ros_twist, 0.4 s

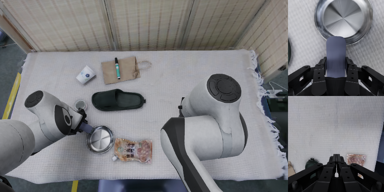R 401 -171 260, 5 5 -100, -100 2 -5, 1. L 428 276 41, -9 -18 -98, -89 45 0, 35. Camera 247 -24 910, 36 -1 -93, -2 -100 0

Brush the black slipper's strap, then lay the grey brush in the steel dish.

right_twist: {linear: {x: 0.000, y: 0.000, z: 0.000}, angular: {x: 0.00, y: 0.00, z: 0.00}}
right_gripper: {position: 0.000}
left_twist: {linear: {x: -0.001, y: 0.000, z: 0.000}, angular: {x: 0.00, y: 0.00, z: 0.00}}
left_gripper: {position: 0.000}
